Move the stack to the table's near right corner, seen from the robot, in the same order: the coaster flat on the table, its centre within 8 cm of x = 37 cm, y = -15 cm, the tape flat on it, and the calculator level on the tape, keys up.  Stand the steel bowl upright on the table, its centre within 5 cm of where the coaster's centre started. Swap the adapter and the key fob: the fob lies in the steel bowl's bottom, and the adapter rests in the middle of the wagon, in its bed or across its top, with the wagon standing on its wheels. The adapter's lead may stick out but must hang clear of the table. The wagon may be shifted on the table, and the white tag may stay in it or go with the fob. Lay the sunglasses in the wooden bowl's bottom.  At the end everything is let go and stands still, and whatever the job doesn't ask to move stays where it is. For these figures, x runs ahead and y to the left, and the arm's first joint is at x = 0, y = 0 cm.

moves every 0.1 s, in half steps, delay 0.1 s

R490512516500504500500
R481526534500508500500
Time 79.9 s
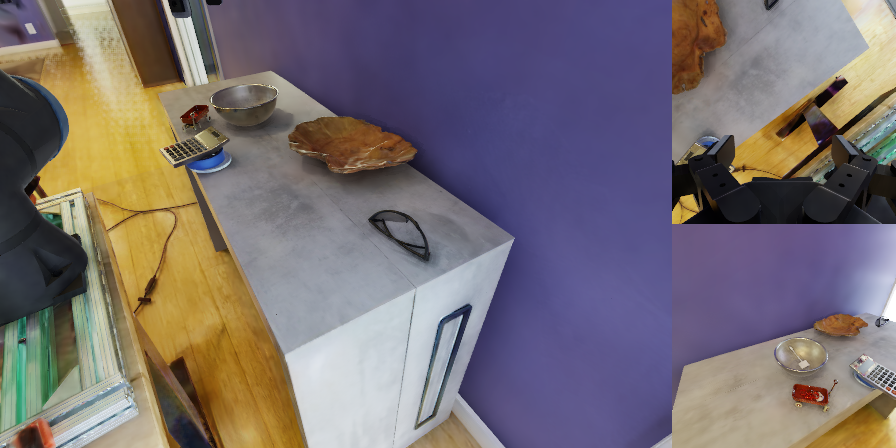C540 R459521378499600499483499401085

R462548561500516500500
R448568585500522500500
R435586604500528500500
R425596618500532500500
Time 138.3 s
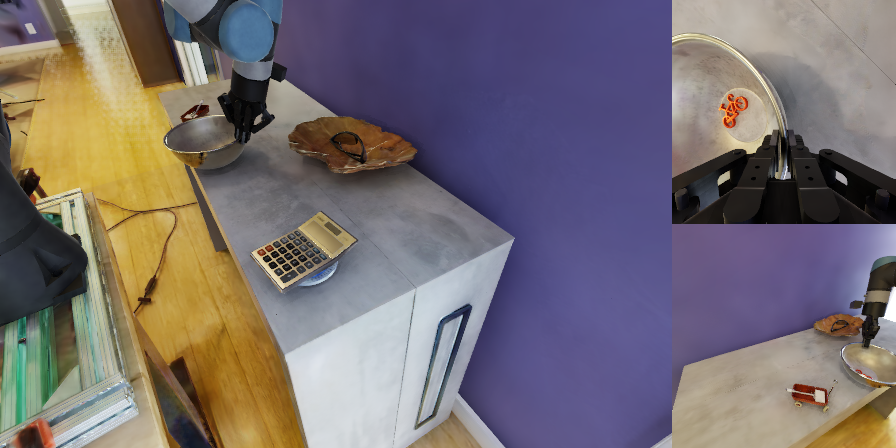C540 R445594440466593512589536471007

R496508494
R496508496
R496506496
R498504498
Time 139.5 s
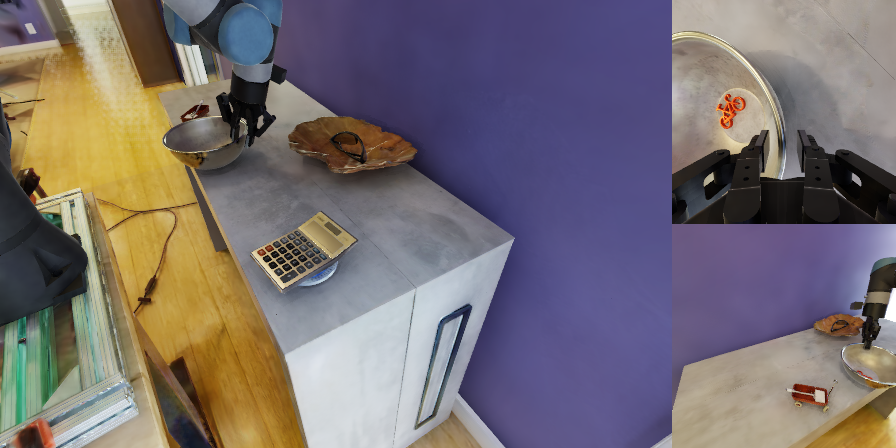C540 R445595440466593512589536471027

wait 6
R508480498
R514462496
R520438495
R526418493
R526396495
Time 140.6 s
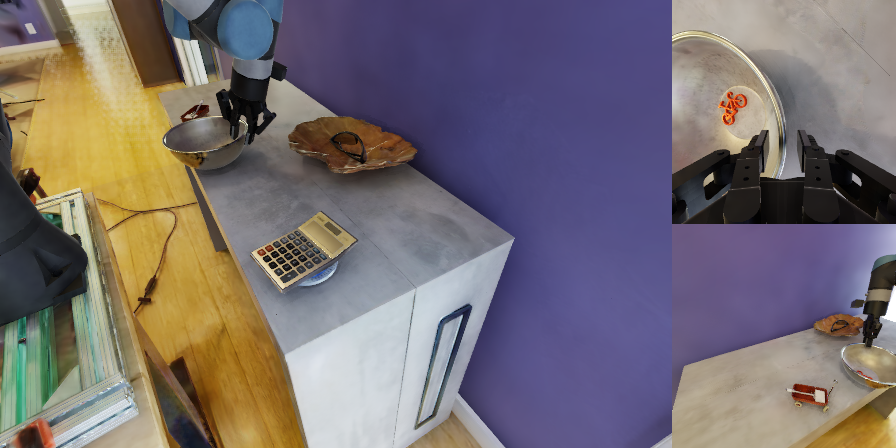C540 R446591439465593511589536471027

R526380495
R522382495
R518386496
R514416498
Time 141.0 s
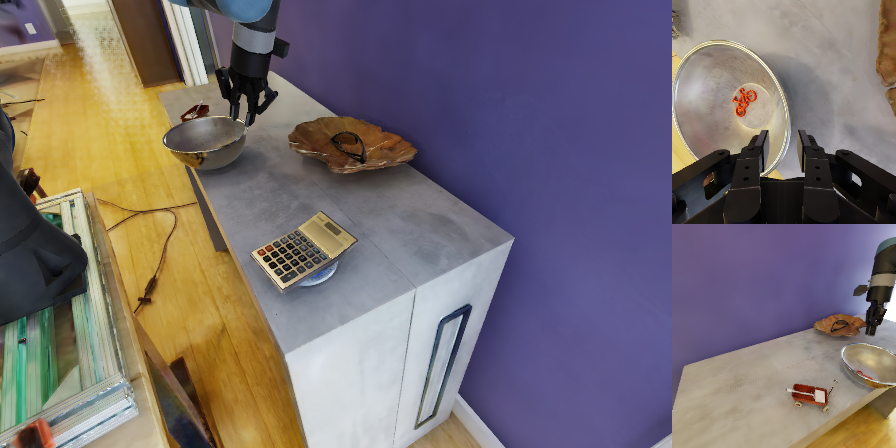C540 R448578438465593511589536471027

R510442500
R506466500
R504480500
R504488502
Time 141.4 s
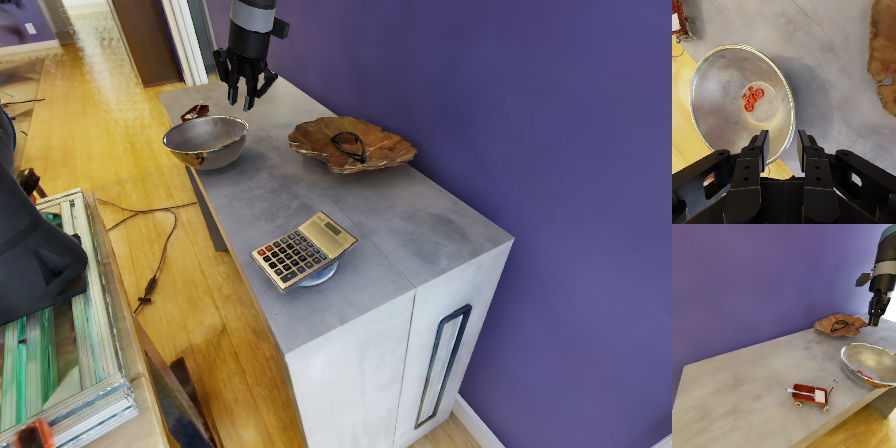C540 R449572438465593511589536471027

R504492502
R502494502
hold
hold
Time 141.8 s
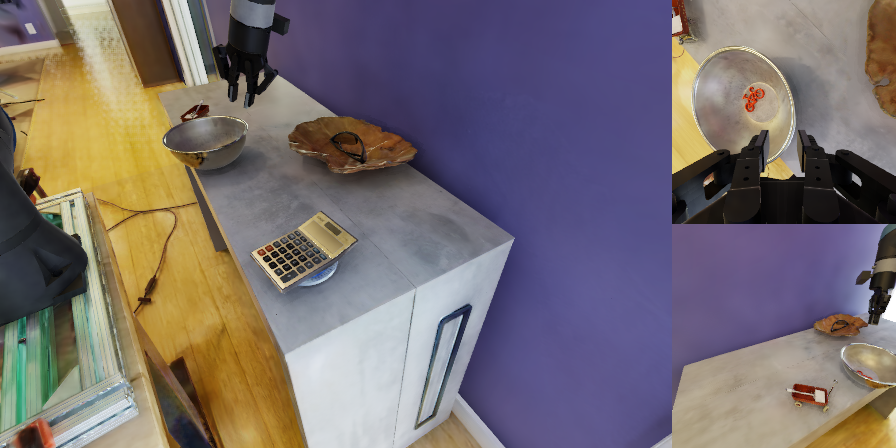C540 R450570438466593512589536471027

hold
hold
hold
hold
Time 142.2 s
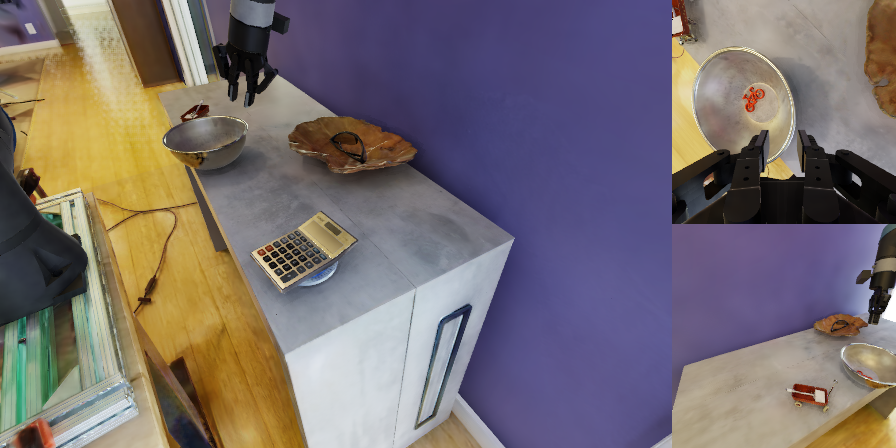C540 R450570438466593512589536471027

hold
hold
hold
hold
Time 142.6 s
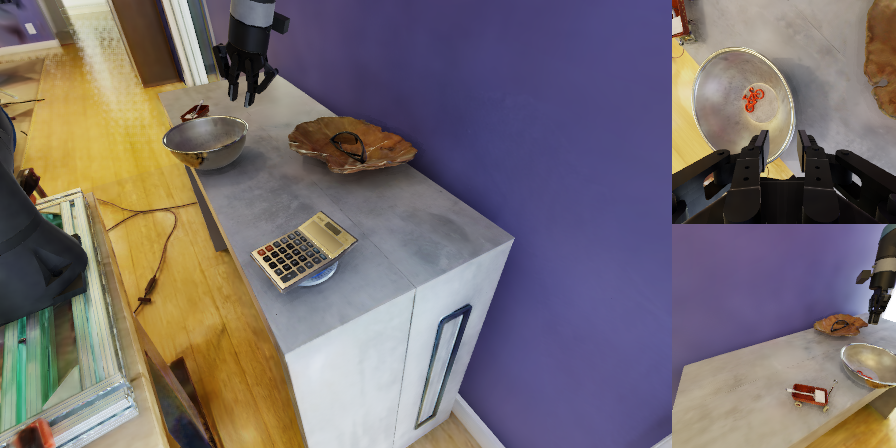C540 R450570438466593512589536471027

hold
hold
hold
hold
